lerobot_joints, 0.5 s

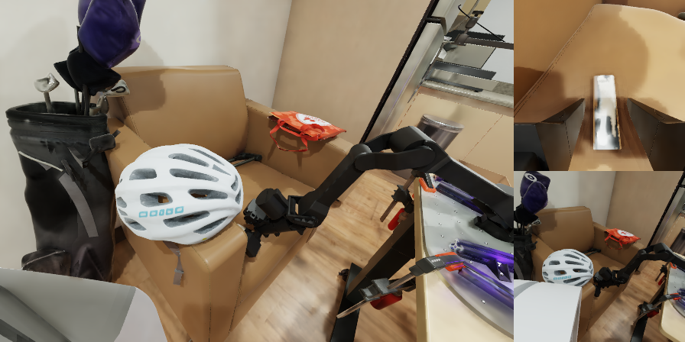R joints 31 162 88 26 14 7, 494 254 -190, 68 14 -72, 28 -95 9, 51. Camera 249 591 343, 47 -66 -58, -74 -65 14
{"j1.pos": 31.4, "j2.pos": 162.0, "j3.pos": 87.9, "j4.pos": 26.2, "j5.pos": 13.7, "j6.pos": 7.5, "grip.pos": 59}

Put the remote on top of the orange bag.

{"j1.pos": 31.1, "j2.pos": 163.8, "j3.pos": 88.8, "j4.pos": 27.2, "j5.pos": 13.4, "j6.pos": 6.9, "grip.pos": 59}
